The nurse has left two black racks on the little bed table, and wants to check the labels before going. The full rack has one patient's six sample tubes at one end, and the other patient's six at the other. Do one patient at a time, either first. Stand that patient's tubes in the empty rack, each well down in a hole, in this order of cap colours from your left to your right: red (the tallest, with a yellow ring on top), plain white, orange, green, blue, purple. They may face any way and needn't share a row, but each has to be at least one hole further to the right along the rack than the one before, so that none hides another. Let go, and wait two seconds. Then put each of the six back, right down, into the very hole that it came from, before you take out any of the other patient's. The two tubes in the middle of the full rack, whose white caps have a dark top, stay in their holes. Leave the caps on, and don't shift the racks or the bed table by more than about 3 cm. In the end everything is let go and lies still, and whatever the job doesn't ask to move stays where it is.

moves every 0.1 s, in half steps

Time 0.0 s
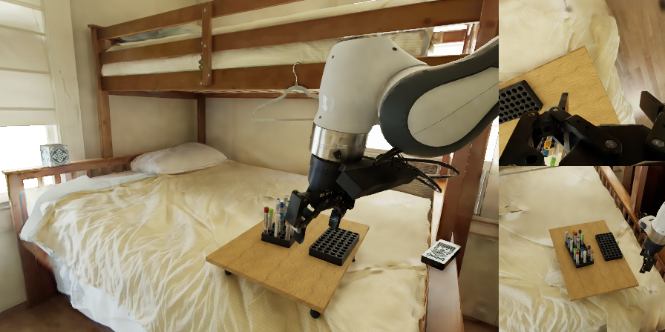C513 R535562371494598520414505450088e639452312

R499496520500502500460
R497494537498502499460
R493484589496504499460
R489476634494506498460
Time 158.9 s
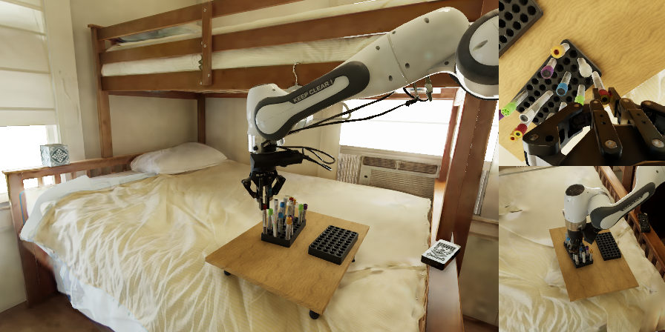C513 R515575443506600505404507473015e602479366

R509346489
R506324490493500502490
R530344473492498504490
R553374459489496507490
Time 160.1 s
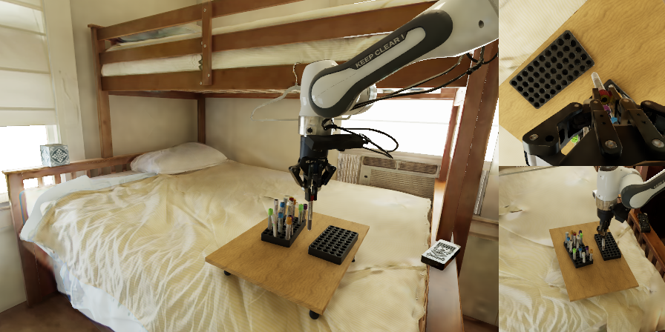C513 R547563426502600501403502474015e624457344

R531568469
R517546480
R509522489
R505508494
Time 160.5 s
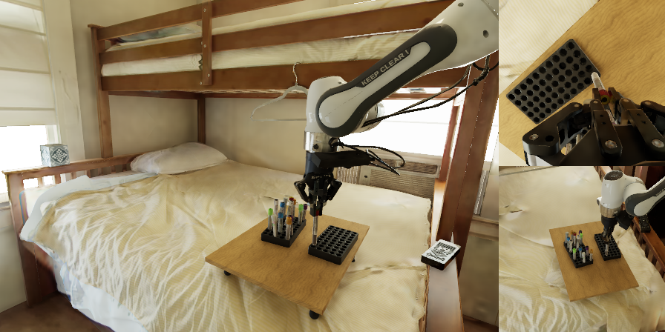C513 R549571424501600501403502474015e624457344

R504502495
R504500495
R504500495
R502498494
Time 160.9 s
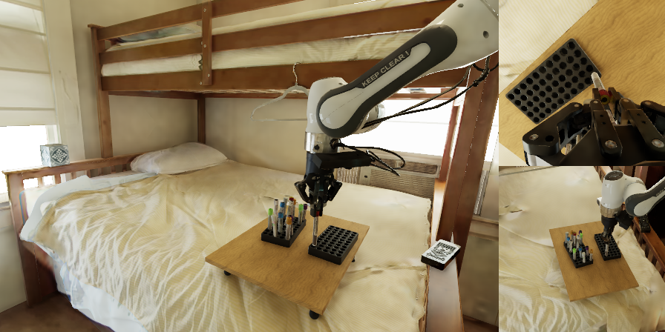C513 R550571424501600501404501474015e624457344

R501498493
R500496494
R498498496
R498498496
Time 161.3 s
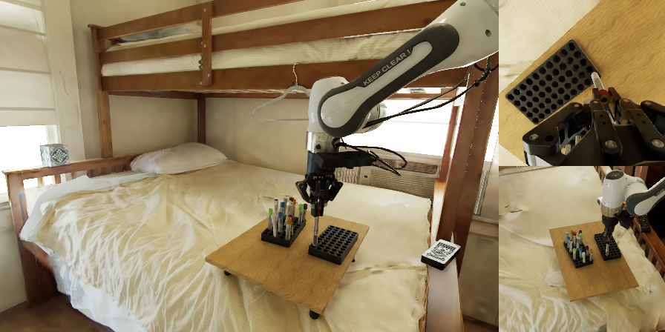C513 R550571423500600501404500473015e625457343

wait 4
R496500507
R494500513
R494500513
R493500512
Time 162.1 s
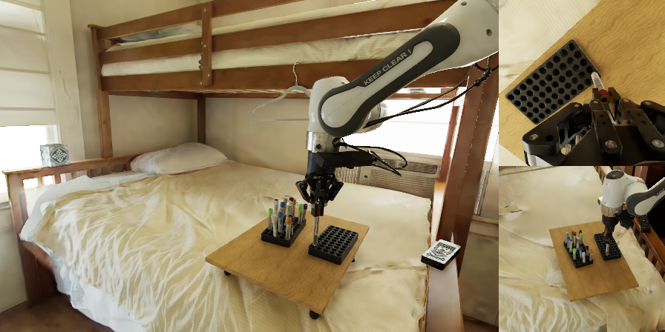C513 R550571423500600501404500473015e625457343

R493500512
R491500511
R492502509
R495504506
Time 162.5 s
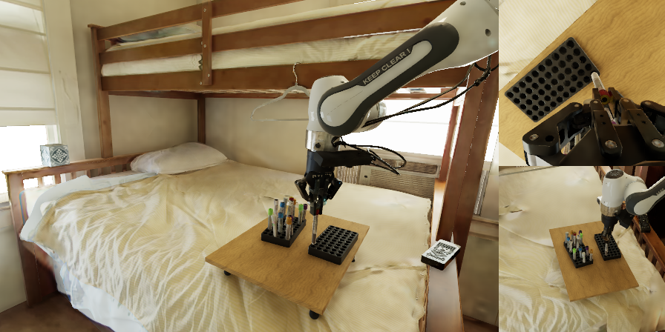C513 R549570424499600501404500473015e625457343

R496506505
R500504503
hold
hold
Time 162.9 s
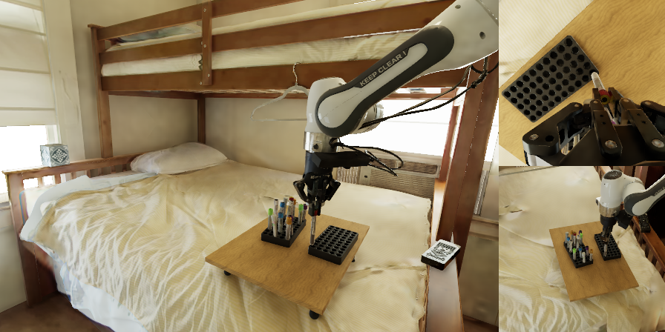C513 R549571425499600500404499473015e624457345

R504498498
R505498497
R505498497
R504498498
R504498498
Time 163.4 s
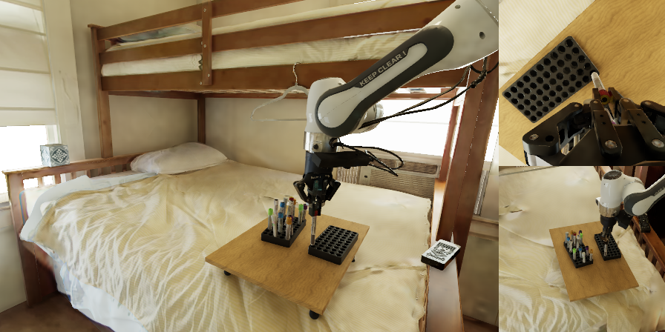C513 R549571425500600500404500473015e624457345

R503498500
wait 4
R501500498
R501504498
R501510498
R501516498
R500524500
R500532500
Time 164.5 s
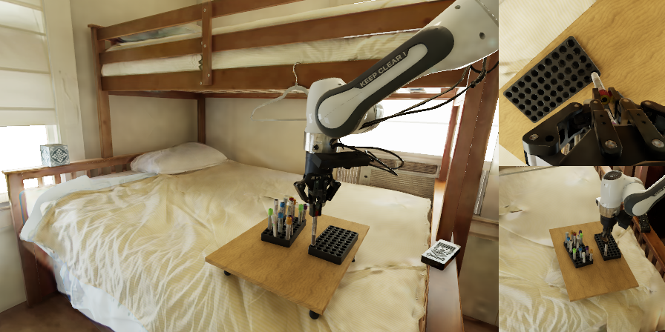C513 R549572425501600500404501472015e624457345

R500538500
R499536502
R499532502
R497526503
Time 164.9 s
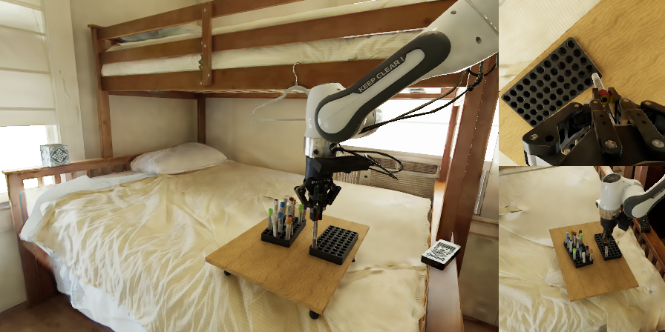C513 R550575424501600499404501472015e624458346

R497520503
R496516505
R496514505
R496514505
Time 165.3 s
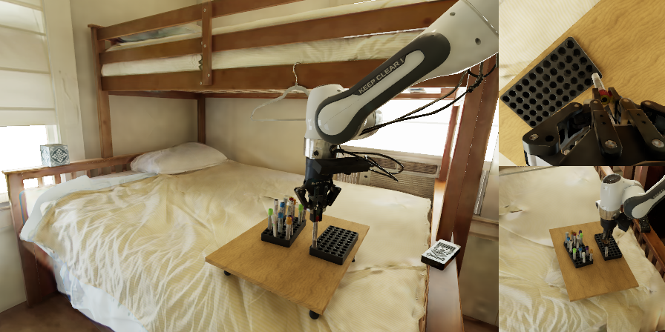C513 R550575424501600499404501472015e623458346

R497514503
R496510502
R496504502
R497500500
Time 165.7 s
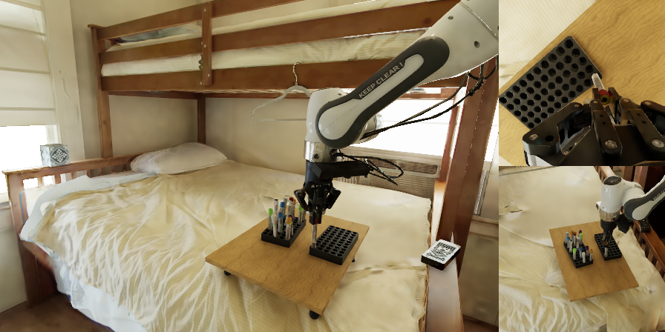C513 R550577425500600500404500472015e623458347

hold
R499498502500500500519
R500498500500500500519
R500498500500500500519
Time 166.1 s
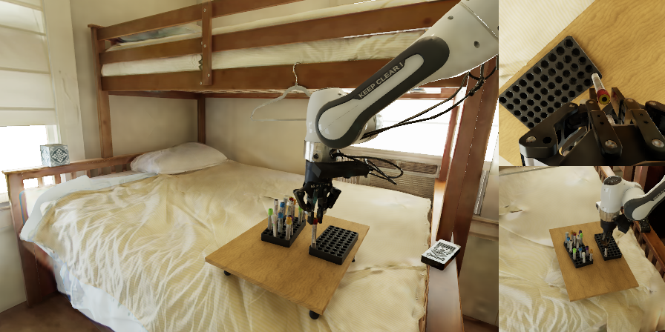C513 R549577425500600501404500473028e623458347

R500498500498500499510
R501482498
R503466497
R498432499
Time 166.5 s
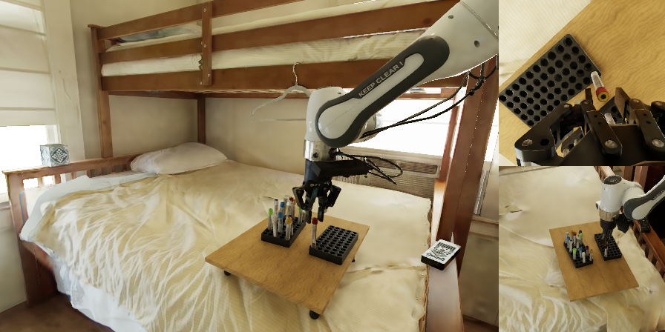C513 R549576425500600501404500473034e623458346

R498404499498496499500
R482406506497492500500
R467422511496488499500
R448474521493484499500
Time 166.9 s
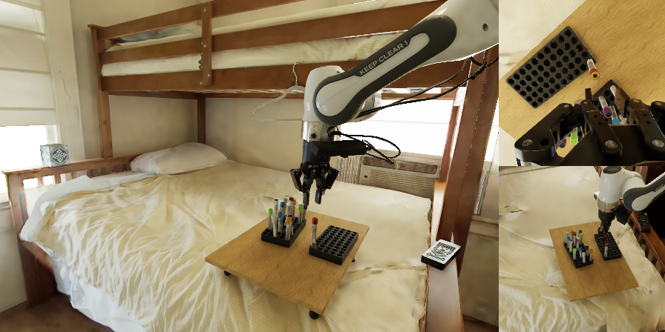C513 R546563428500600503404500471034e624457344

R432518531493480499500
R428548536491480498500
R432560537493482496500
R444550532494486498500
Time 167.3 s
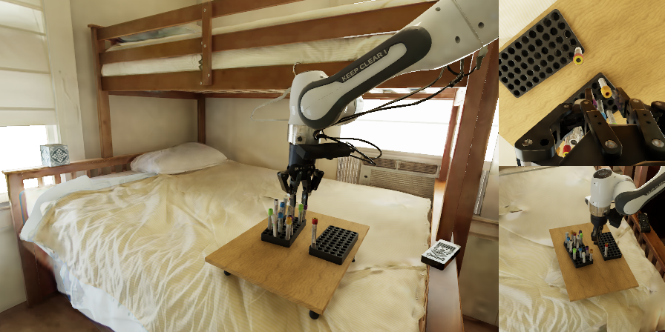C513 R538568432500600502407501464034e619461351

R457534526496488499500
R470514517494492500500
R481502510496494502500
R488496505497494500500
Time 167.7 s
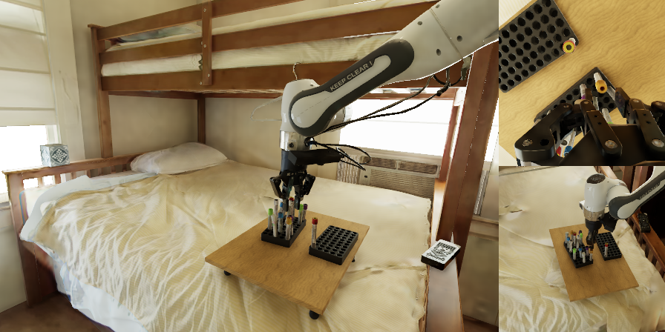C513 R534572434500600502407501463034e616464356

R494496500497494500500
R496498499496494499500
R497498497496494499500
R497500497496496499500
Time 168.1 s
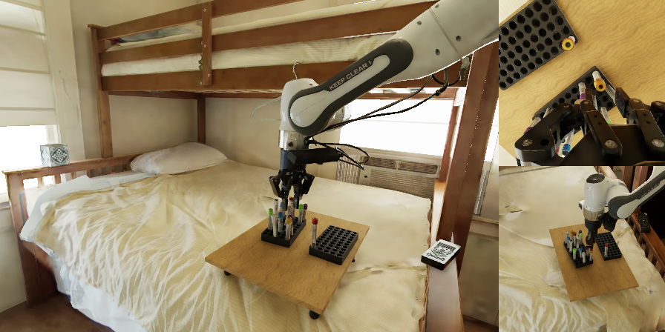C513 R533571435500600501408501461034e616465356

hold
hold
hold
hold
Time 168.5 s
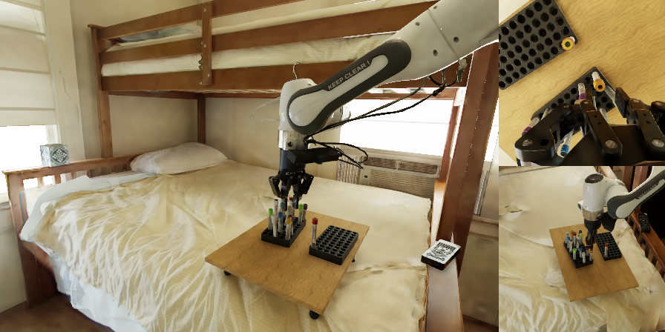C513 R533572435500600500408501460034e615465357

hold
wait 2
R497512500
R496526502
R496546502
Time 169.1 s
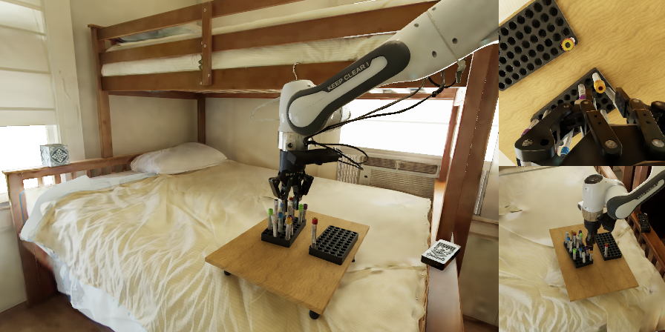C513 R533573434501600499408501460034e615466358

R495562503
R496558505
R497550503
R502530504
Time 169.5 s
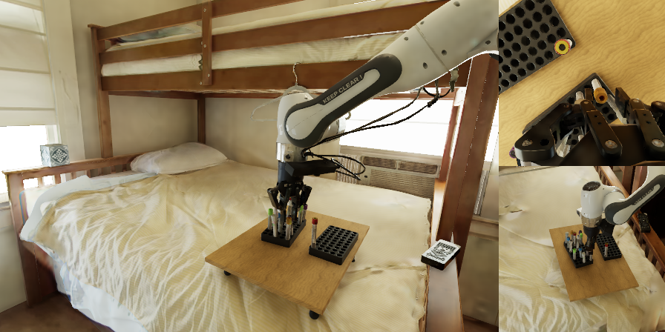C513 R533581434501600497408500460034e613468360

R505516504506500502500
R505506504507500501500
R505502504507500501500
R505502504507500501500
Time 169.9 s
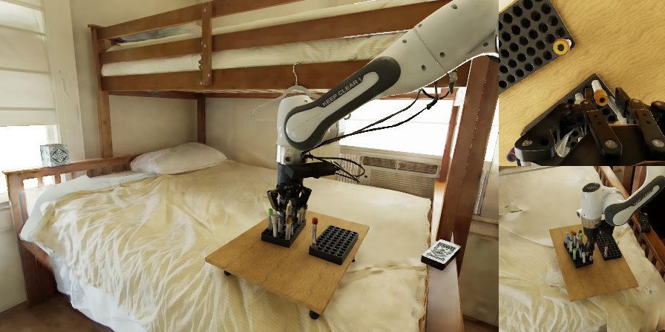C513 R532582434501600497408500460034e613468361

R505502504507500501500
R506502502506502502500
R506500500
R508498499
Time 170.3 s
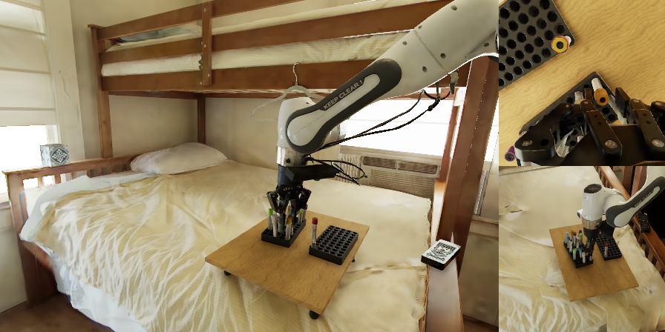C513 R532583435500600499409499460034e613468361

R508494499
R506494500
R501496498
hold
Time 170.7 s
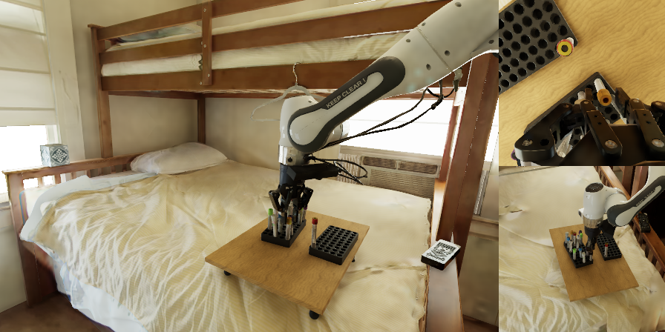C513 R533582434500600500408500461034e614467360

hold
R497502500
R497502500
R496502502500498500466
R496502502500498500466
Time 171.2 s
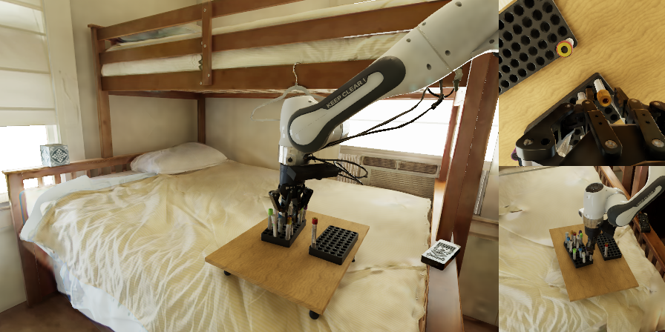C513 R533582434500600500408500461031e614467360

R497502500500500500469
R501500498500500500479
R503486497498500499485
R504472493498500499485
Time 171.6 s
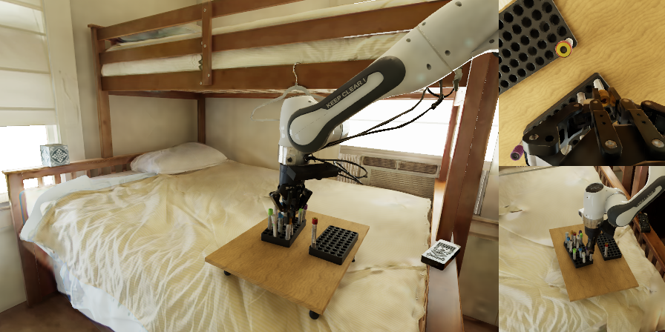C513 R533581434500600500408500461016e614467359

R505438494498500499485
R505408494
R544404495
R579414496
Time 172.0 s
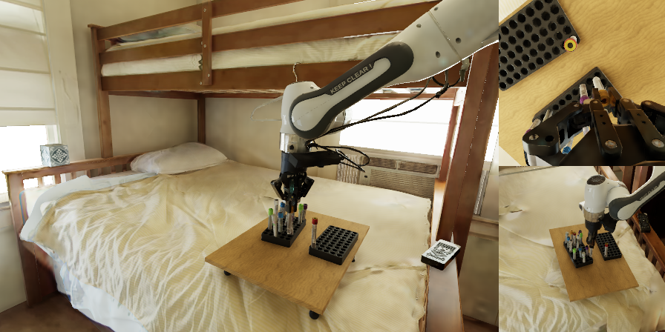C513 R535571435500600502408501461016e617464356

R616452499
R643486498494498500490
R626526491494498500490
R594548485495496503490
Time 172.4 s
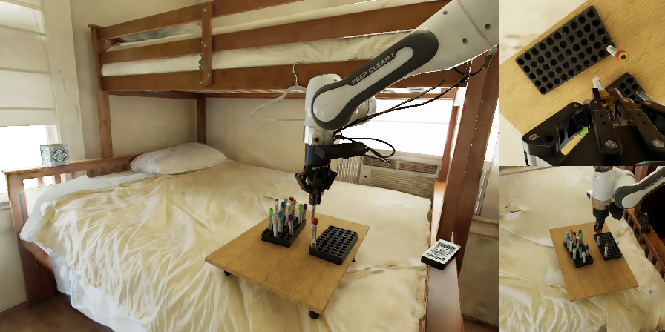C513 R554569438502600502408502462016e623460350

R548550480495496503490
R520544480496496505490
R502524486496496505490
R496510492498496506490
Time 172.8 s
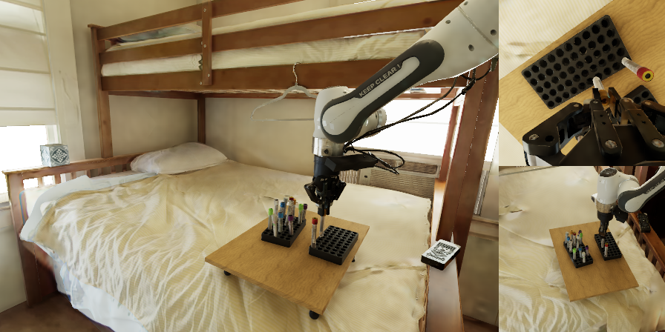C513 R558576436502600501408502461016e624459350

R495500496496498505490
R495498496
R495498496
R495498496
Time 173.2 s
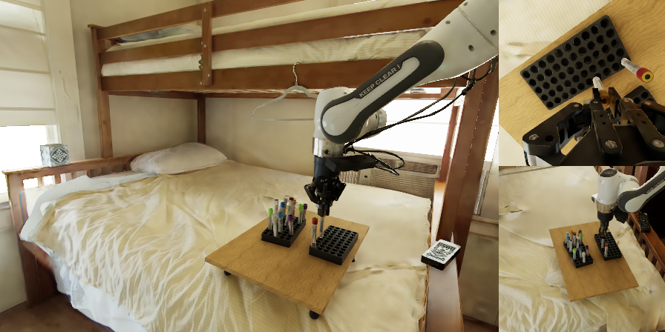C513 R558576436501600501408502461016e624459350

R497498497
hold
hold
R497498497
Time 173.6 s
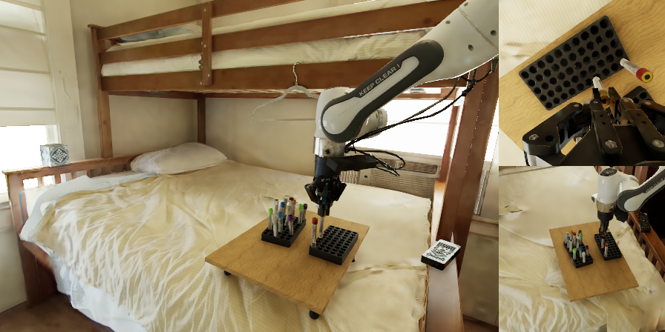C513 R558576436500600500408500461016e625459350

R497498497
hold
hold
hold
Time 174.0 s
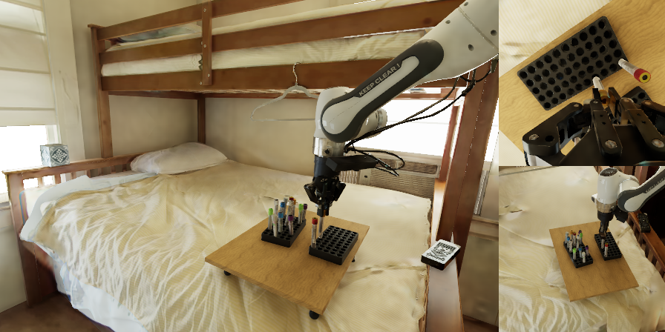C513 R558576435500600500408500460016e624459350

hold
R501500498
R501502498
R501506498
R501510498
R500518500
R500526500
R500534500
R500538500
R499536502
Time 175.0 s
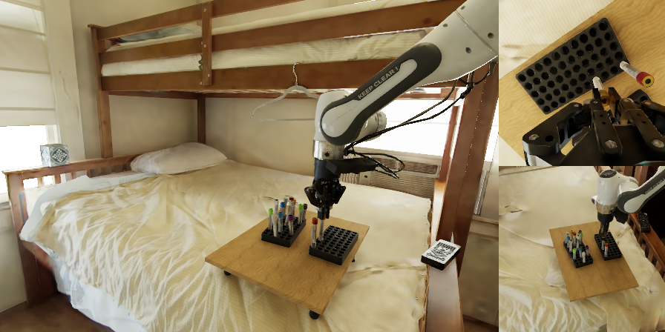C513 R558578435500600498408500460016e624460351

R499530502
R500524503
R500518503
R500514503
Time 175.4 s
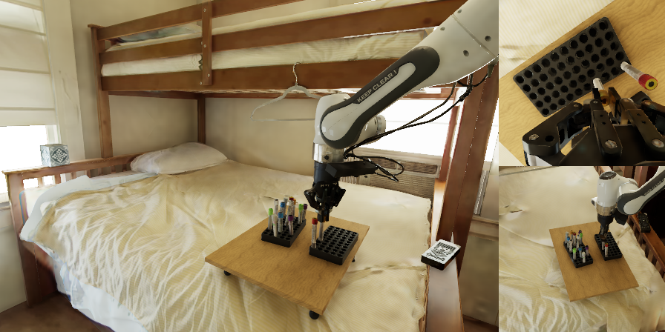C513 R558580434500600498408499460016e624460352

R500514503
R500514503
R500512503
R502510504
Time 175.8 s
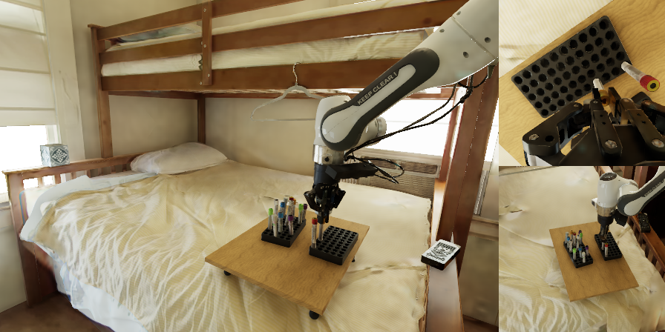C513 R558581434500600499408499460016e624460352

R502506504
R502502504
R502498504
hold
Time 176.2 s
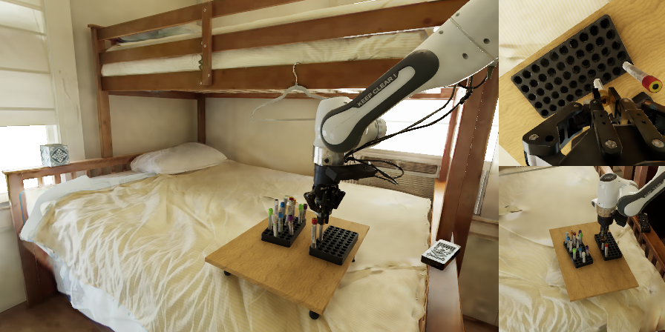C513 R558582435500600499408500460016e624460352

hold
hold
hold
R499498502500500500519
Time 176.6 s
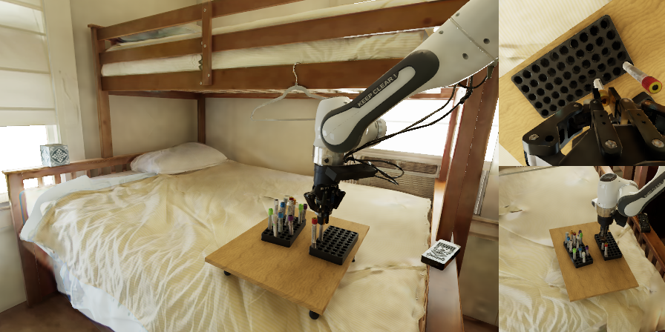C513 R558582435500600499408500461016e624460352

R499498502500500500519
R500498500500500500519
R499498502500500500510
R500478500
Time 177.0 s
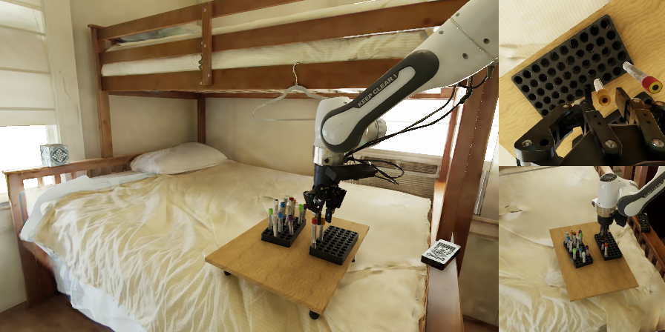C513 R558582435500600499408500461035e624460352

R501458498
R494426498
R491398492500502497500
R444410492500506494500
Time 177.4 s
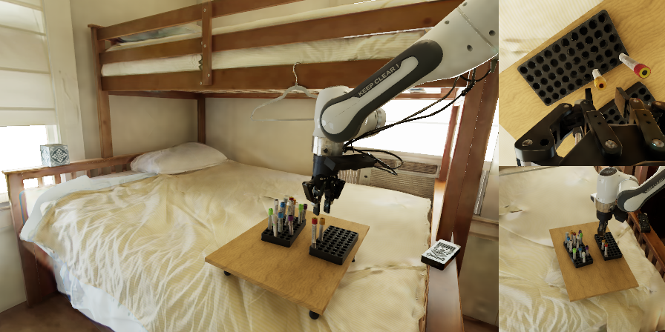C513 R556573437500600502408501461034e624460350

R397436492501510493500
R362478496499514492507
R344514502499516489507
R358534511496516489505
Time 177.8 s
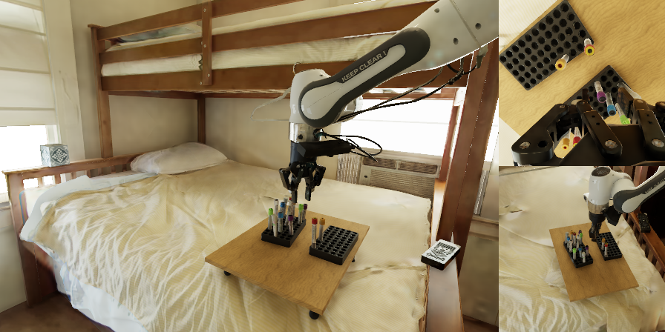C513 R538566436503600505406505468041e618462353

R376540516496514489500
R411532516495510493500
R437520515494506495500
R465508510495504496500
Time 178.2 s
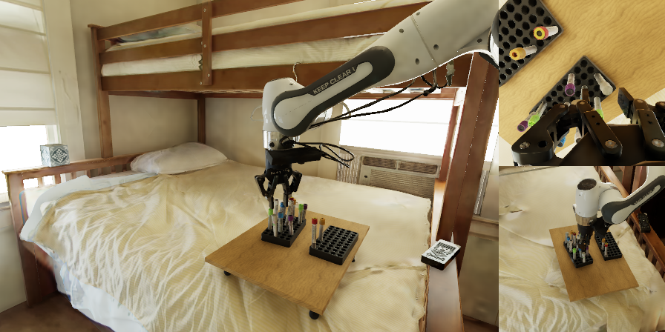C513 R525571437506600505404507472041e610470360

R483500504495502496500
R494498498
R498498493
R499500492
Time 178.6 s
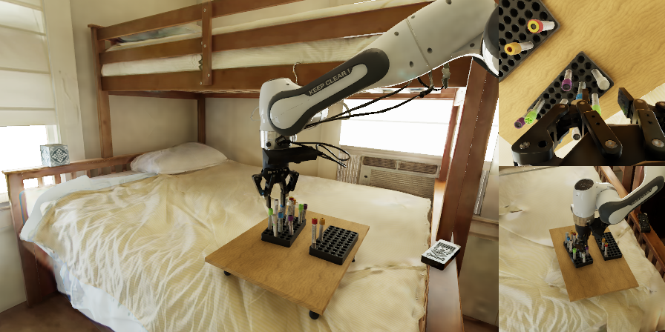C513 R524571439506600505404507473041e608471362

R498500490
R496502492
R497502495
R497502497
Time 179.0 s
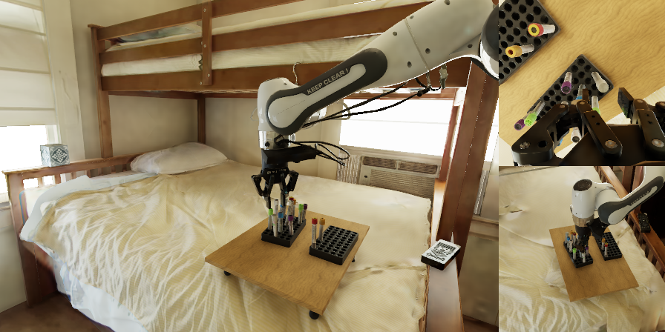C513 R523571438507600503404508473041e607472362

hold
hold
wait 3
R502512501
R502526504
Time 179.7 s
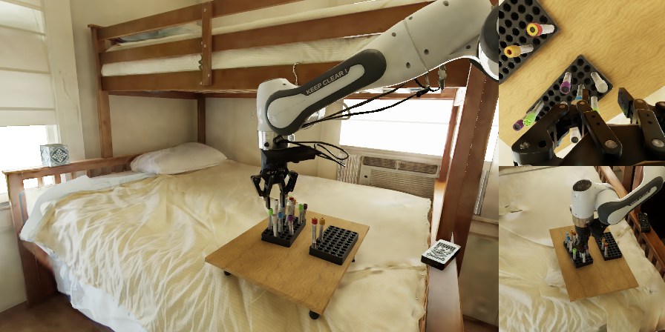C513 R523572438508600503404508473041e607472362

R503548505
R505564507
R505560507
R506550505
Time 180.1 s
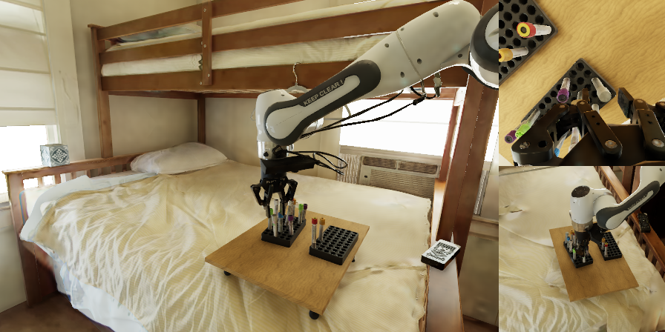C513 R523579438509600501404509473041e606475364

R507530504
R506514505505500504500
R506504505505500504500
R506502505506500502500
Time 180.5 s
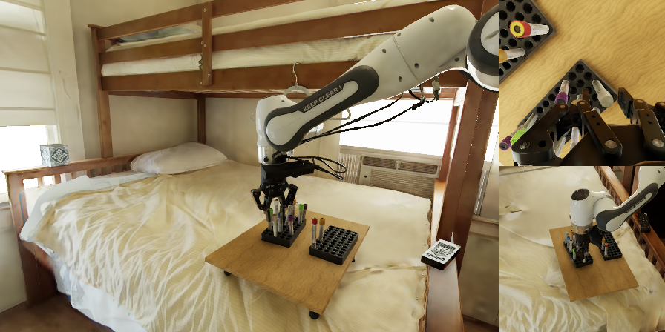C513 R524582438508600501404508473041e606475365

R505502504506500502500
R505502504506500502500
R507502501
R508500499
